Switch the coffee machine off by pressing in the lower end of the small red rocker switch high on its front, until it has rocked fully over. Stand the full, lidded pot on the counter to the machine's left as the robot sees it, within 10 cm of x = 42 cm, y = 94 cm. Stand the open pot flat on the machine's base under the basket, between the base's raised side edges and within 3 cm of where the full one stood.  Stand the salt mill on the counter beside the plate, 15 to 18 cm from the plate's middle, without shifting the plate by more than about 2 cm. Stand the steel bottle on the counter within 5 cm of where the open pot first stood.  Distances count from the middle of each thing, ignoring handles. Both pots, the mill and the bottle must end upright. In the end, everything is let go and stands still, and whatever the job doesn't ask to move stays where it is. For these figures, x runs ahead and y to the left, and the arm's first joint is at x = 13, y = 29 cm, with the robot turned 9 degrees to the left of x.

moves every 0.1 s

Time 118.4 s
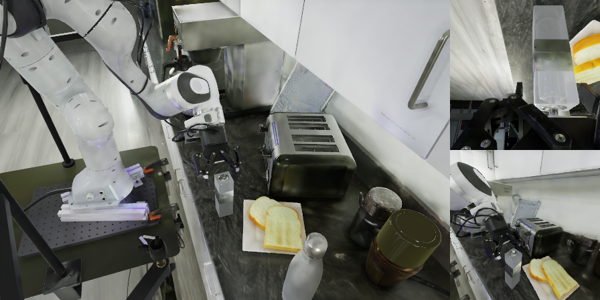C541 R502654388522572434595500532073e398532408

hold
hold
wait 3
R498492506
R496485512
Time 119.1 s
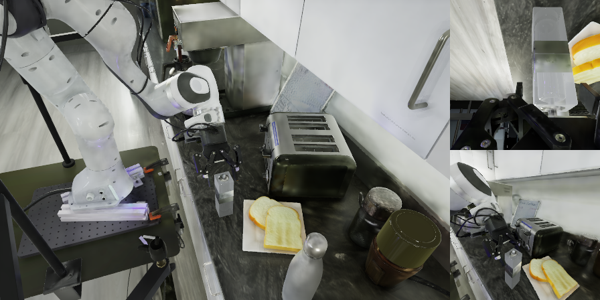C541 R502654389523571434595500533073e398532408

R491472524
R486462534
R484458536
R484459533502500503500
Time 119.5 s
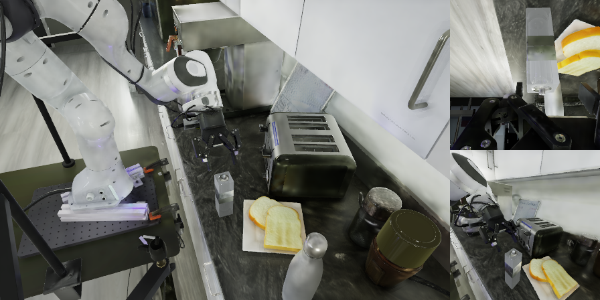C541 R501644398525570433595498532073e392533404

R491467513502501503500
R499474496502501504500
R512477473502502504500
R523477457501503504500
